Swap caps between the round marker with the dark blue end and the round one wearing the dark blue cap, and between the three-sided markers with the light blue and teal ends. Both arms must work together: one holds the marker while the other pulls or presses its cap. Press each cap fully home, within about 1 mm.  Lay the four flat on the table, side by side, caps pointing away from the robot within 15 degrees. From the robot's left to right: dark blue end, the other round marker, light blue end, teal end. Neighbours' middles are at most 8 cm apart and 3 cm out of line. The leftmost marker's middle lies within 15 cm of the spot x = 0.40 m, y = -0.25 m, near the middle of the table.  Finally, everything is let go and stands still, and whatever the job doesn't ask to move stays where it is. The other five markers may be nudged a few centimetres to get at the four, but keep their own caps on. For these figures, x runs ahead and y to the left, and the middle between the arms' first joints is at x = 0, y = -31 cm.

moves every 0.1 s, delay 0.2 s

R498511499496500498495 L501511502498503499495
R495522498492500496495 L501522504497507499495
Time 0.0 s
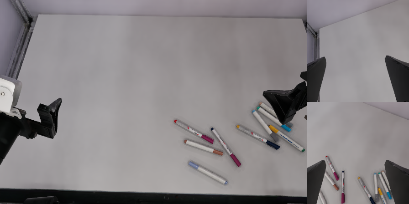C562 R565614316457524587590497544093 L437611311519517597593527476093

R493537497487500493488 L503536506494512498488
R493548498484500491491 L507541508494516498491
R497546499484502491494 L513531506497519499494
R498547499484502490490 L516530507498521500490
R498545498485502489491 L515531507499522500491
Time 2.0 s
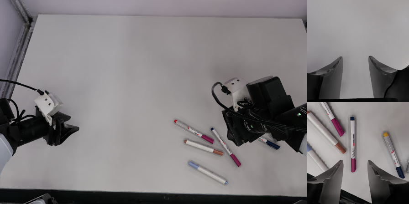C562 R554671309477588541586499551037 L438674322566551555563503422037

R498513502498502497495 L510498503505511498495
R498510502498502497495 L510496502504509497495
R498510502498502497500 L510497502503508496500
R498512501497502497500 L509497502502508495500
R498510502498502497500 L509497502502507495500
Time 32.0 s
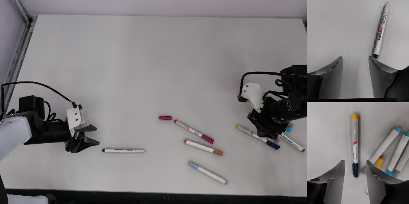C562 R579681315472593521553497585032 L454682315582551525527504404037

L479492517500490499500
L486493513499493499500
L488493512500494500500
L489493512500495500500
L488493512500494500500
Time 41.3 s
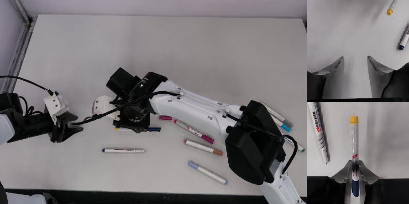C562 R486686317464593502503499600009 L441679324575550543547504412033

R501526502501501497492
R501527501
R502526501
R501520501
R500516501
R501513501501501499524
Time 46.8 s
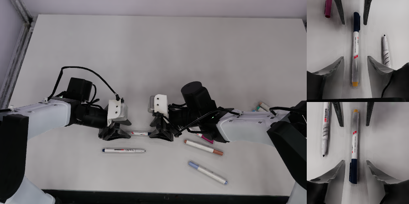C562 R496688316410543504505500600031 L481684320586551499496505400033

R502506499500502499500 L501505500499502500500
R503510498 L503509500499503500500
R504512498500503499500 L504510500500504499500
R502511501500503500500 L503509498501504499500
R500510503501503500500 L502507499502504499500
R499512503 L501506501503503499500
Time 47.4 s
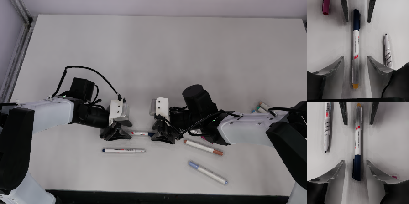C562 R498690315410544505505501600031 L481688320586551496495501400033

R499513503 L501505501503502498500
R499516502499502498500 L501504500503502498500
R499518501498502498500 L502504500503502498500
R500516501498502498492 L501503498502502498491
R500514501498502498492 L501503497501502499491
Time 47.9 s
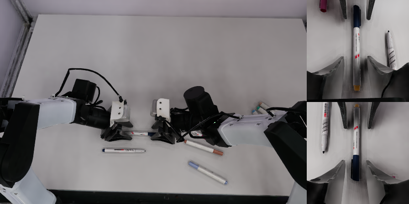C562 R497691315410542506506498600031 L481690320586551496494503400033

R500512500498502498494 L500503496501502499493
R500512500498502498500 L500503494
R500512500498502498500 L500503494
R500512500498501498500 L500503494
R500508499499501498494 L500503494498501499494
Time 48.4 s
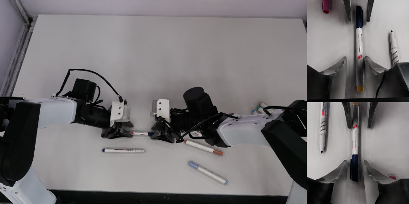C562 R497692316410542507507499600024 L482690321586551497493505400025

R500504499499500499494 L500502494498501499494
R501504498498500499495 L500502495498500500495
R501504499 L499502495
R501504498 L499502496
R501504498 L499502496
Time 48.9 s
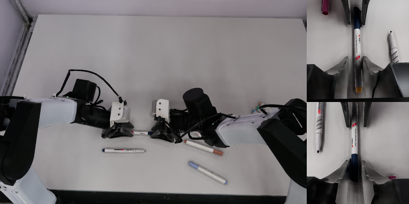C562 R497693316410543508508499600018 L482690321587550496492506400019

R501504498498500498482 L499502496499500501481
R502504498499500498482 L499502497499500501481
R502504497498500498488 L498502497499500501489
R502504498499500498488 L498502498499500501492
R502504498499500498488 L498502498499500501492
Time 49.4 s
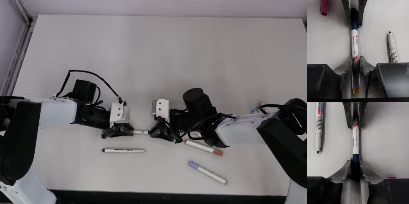C562 R497693316410542508508499600013 L482690321587549496492506400009

R502504498 L498502498499500501492
R502504499 L498502498
R502504498 L498502498
R502504498 L498502498
R502504498 L499502498
R502504499 L499502498
R502504499 L499502498
R502504499 L499502498
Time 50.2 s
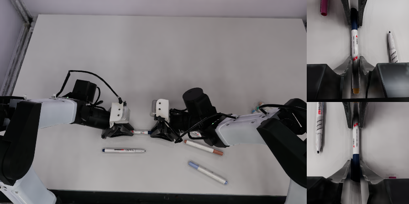C562 R497693316410543508508499600013 L482690321587549496492506401009

R502504499 L499502498
R502503498 L499502498
R502503498 L499502498
R502504498 L499502498
R502504498 L499502498
R502503498 L499502498
R504503498499501499490 L496502498499498501492
R507502498499502499490 L494502498499497501492
R509503498499504499490 L491503499499496501492
R511503497499504499490 L491502500499496501492
R513503497499505499490 L489502500499495501492
R515504498499506498490 L488503500498494502492
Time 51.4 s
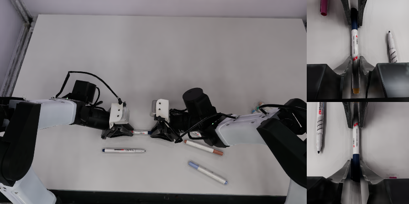C562 R497693316410542508508499600013 L482690320587549496492507401009

R517504499498507498490 L487503501499494502492
R519504501498508497490 L486503503499493503492
R519505503498509497490 L487504505499493503492
R519505504498509497490 L488504506500494504492
R519505505498509497490 L488504507500494504492
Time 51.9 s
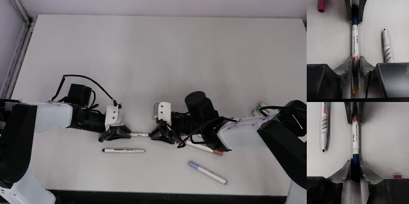C562 R498693314409541508508499600013 L480690318589546498495505400009

R518505505499508496490 L489504508500494504492
R517505504499508496490 L489504508501494504492
R517505504499507496490 L489504508501495504492
R517504504499503496490 L489503508501498504492
R517503503499500496490 L489502508501502505492
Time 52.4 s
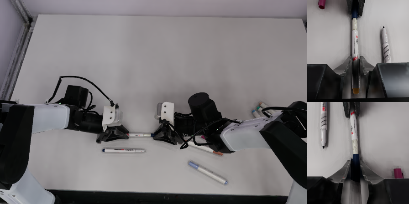C562 R500693314409540510511500599013 L478690318589546499497504400009

R517501503499497496490 L488500508501505505492
R516498503500496497490 L490498509502506504492
R514498502500497497490 L492498509503505503492
R512499500 L494498510505503502492
R510499500 L496498512506501502492
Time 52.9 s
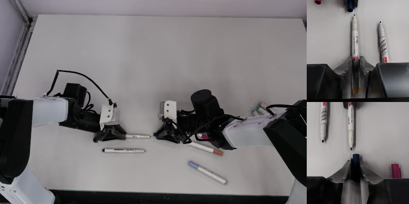C562 R502693315409541507508500600013 L476690317588548494493500400009

R509499500 L497499514506500501492
R508498501 L497499515506499501492
R508498501 L498498515505499501492
R507498501 L498499515505499501492
R504499500 L498498515505499501492
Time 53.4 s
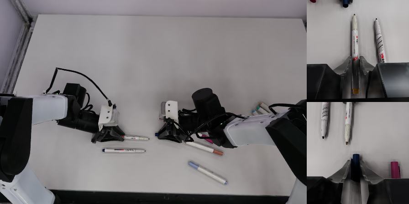C562 R503693315410542505506500600013 L475690316587549492491500400009

R502499500 L498498514506499500492
L499498513506499500492
L500498511506500500492
L501499508505500500492
L501498508505500499492
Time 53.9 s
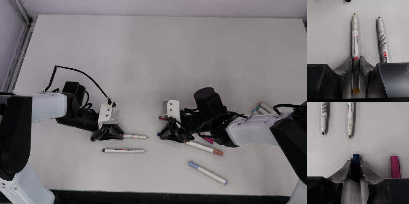C562 R505693315410544506507501600013 L474690318586550492491500400009

R499499501 L501499507504500499492
R499499501 L501499506504500499492
R499499501 L501499503
R499499501 L501499501
R499499501 L501499498
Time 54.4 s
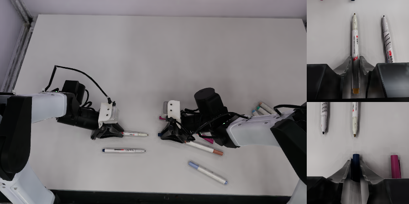C562 R505693315410544506507501600013 L474690320586550495492504400009

R499499501 L501499497
R499499501 L501499497
R499499501 L501499497
R499499501 L501499497
R499499501 L501499497
R499499501 L501499497
L501499497
L501499498
R499486500 L500499499499500499532
R500474500 L500500500499500499532
R500475500 L500500500499500499528
R498476501
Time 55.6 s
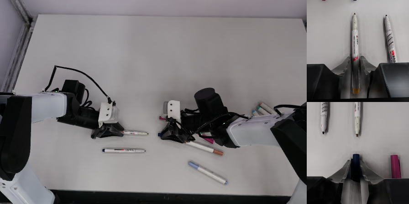C562 R506693314411545507508501600013 L474690320586550495492505400024

R495480503502499503490 L500485500
R493483504502498504490 L500470500
R492482505503498505490 L500458500
R491480506504498506490 L501461501
R491480506504498506490 L502469500
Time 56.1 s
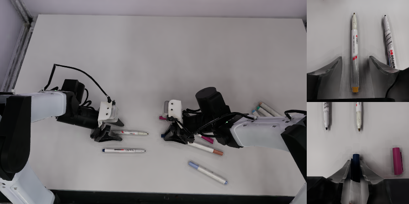C562 R508692313413549507510504599013 L474688320586551495492503400040

R489483498504497506490 L502482496
R489489488503496505490 L502488496
R488498476502495503490 L502488498
R489506466500495502490 L502488499
R491512462499495501490 L500491491
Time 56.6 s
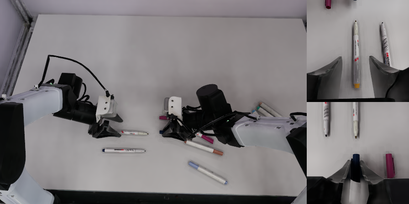C562 R506687314411545508509500600013 L474682321586551495492503400040

R493512467499497500490 L499494484502498498500
R496508481 L498500476502497498494
R498504492 L497507470500496499494
R500502498 L498509475499496499500
R501504498 L498508483499496499500
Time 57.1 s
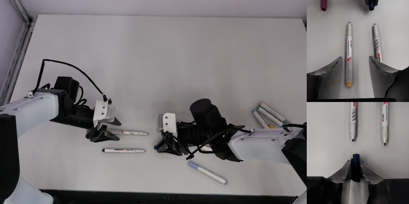C562 R502690303410544501502501600013 L473680316586551496493505400037

R502505497 L498507487499497499500
R502505497 L499507489499497499500
R502505497 L499506489499497499500
R500503498 L499506489
L499506490
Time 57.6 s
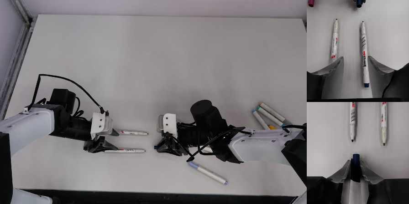C562 R502690303410544503504501600013 L472682309586551499496506400034

L499506490
L500506491
L500505493
L500504496
L500504496
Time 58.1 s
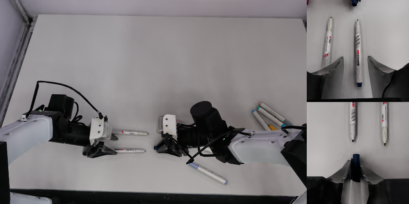C562 R502690303410544504504500600013 L471683306586551500497506400034

L501504496
L501504496
L501503496
L501502498
hold
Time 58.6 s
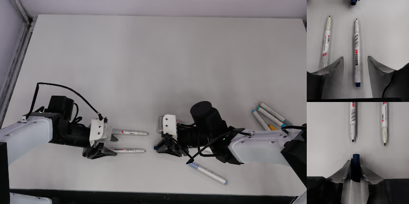C562 R502690303410544504504500600013 L471684306586551501497505400034

hold
hold
hold
hold
R501504497 L502505499
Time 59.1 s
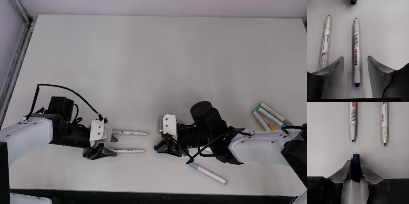C562 R502690303410544504504500600013 L471684306586551501498505400034

R502506496 L502510498
R502506496 L502510498
R498506499 L502512499
R494505501 L502512501
R493506501 L501512500
R492505501 L501511500
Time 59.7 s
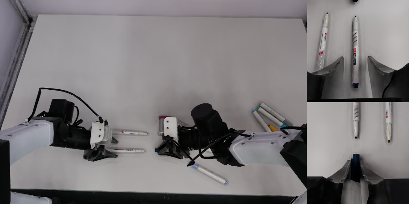C562 R503691301410544503504500600013 L471686305586551502499506400034

R490502503 L501509500
R488500504 L501507500499501499490
R487500506 L501505500499501499490
R488499507 L501504500499501499486
R491499508 L502502500499501499493
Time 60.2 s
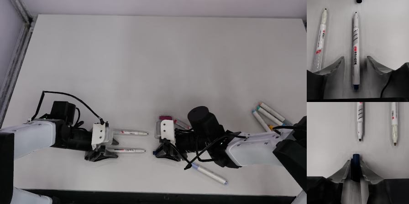C562 R501693300411545502503501600013 L471689305586551502499505400029

R494499507 L502502500500501499495
R495499507 L502502500
R495499507
R495499507
R495499506 L500501500500500500481
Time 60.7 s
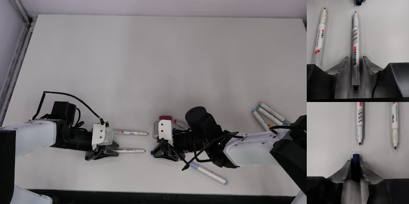C562 R500693300411545502503501600013 L471690305587550501499505400019

R497499504 L499501500500500501481
R498499502 L499501500500500501489
L499501500500500501491
L499501500500500501491
L499501500500500501491
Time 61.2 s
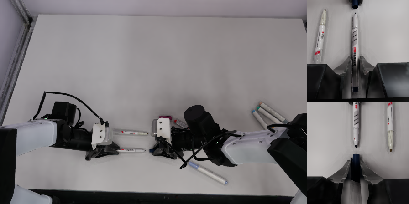C562 R498693302410544503504500600013 L471690305587549501498505400009

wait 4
R498499500
R496499500
R495500500
R495501499
R497501500
hold
hold
hold
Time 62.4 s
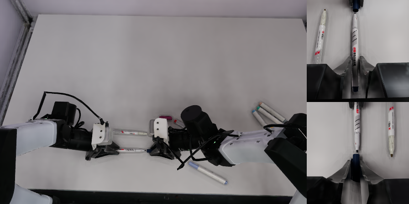C562 R497693301410544503503500600013 L471690305587549501498505400009

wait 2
R500501500
R498501500
R493501500
R487500499
R483500499
R482499499
R483500500
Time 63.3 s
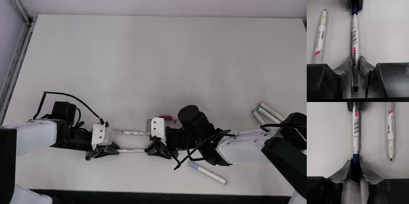C562 R494693302410544503504500600012 L471690305587549501498505400009

R483499499
R484499499500499500490
R482499499
R480499498501497501490
R478499496501496501490 L502501498
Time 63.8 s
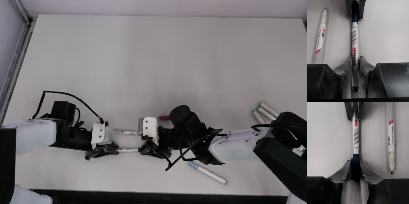C562 R490693302411545503504501600013 L471690306587550501499504400009

R476499495502495502490 L503500497
R474499494502494502490 L504500497
R476499494502495502490 L505501496
R481500493501495501490 L506500496
R481499493502495502490 L506500496
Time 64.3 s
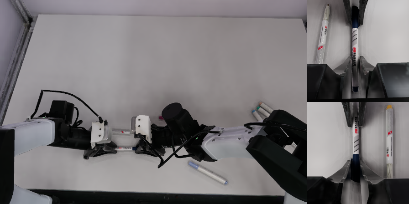C562 R485693303411545502503501600013 L470690306586551503500505400009

R482499493502496502490 L506500496500502498491
R482499493503496503490 L507500496500502497491
R483499493503496503490 L507500495500502497491
R487499493503496503490 L507500495500502497491
R490499493503497503490 L507500496500502497491
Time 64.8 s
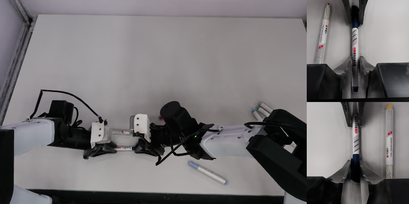C562 R485693303411547501502503600013 L469690307586552503501505400009

R493499493503498503490 L507500496500502497491
R493500493503498503490 L507500495500503497491
R496500493503498503490 L507500496500502497491
R499500493503499503490 L507500496500502497491
R502500493503499503490 L507500495500502497491
R502500493502499502490 L507500496500502497491
R501500493 L507500495500502497491
R501500493 L507500495500502497491
R501500493 L507500496500502497491
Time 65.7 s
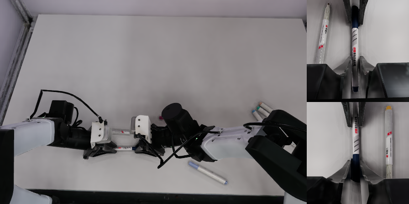C562 R485693303411545502503500600013 L469690307586552503501505400009

R501500493 L507500495500502497491
R501500493 L507500495500502497491
R501500493 L507500496500502497491
R501500494 L507500495500502497491
R501500494 L507500495500502497491
R501500494 L507500495500502497492
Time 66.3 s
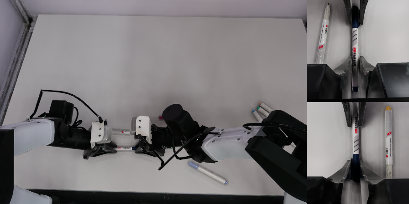C562 R485693303410544503503499600013 L469690307586552503501505400009

R501500494 L507500495500502497492
R501500495 L507500496500502497492
R501500495 L507500496500502497492
R501500495 L506500496500502497492
R501500495 L506500496500502497492
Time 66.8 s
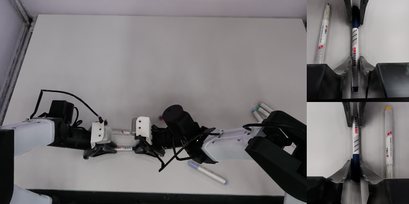C562 R485693303410544504503498600013 L470690306586552503500505400009

R501500496 L506500496500502497492
R500500496 L506500496500502497492
R500500497 L505500496
R499500498 L505500496
R499500498 L504500496
R499500498 L504500496
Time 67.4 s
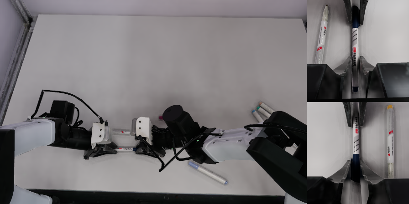C562 R486693303411545503503499600013 L470690306586552502499505400009

R499500498 L504500496
R499500498 L504500496
R499500498 L504500497
R499500498 L504500497
R499500498 L504500497
R499500498 L504500497
R499500499499499501520 L502500498
R498500500499499501520 L500500500
R507495500500499501518 L500484500
R517490508502503500500 L499469501
R526485511502504500500 L499455502
R527484516504506499500 L500453508504500498492
R534482519504507498500 L500464511506499498492
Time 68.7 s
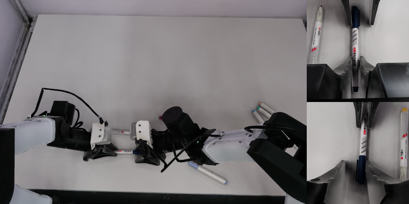C562 R486692297410543495496503600032 L470688304586551498498499400009

R541484517503507496500 L500478509505499498492
R541490514502507495500 L500487508504499498492
R530493515503507496500 L499488509505499498492
R518499517504507497500 L500488510506499498492
R512506520505508497500 L500487510506499498492
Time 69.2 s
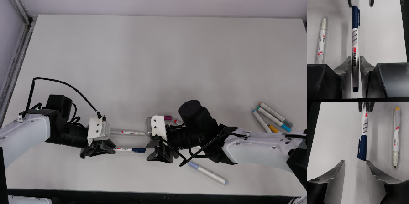C562 R495682297409541494495504600032 L470681304586552498498499400009

R511507523506509497500 L501488509505499498491
R510505525507509497500 L501491507504500498492
R510505526507510497500 L501495503
R518504530507509497500 L501498507500495498492
R525504531506508498500 L501499513499490498492
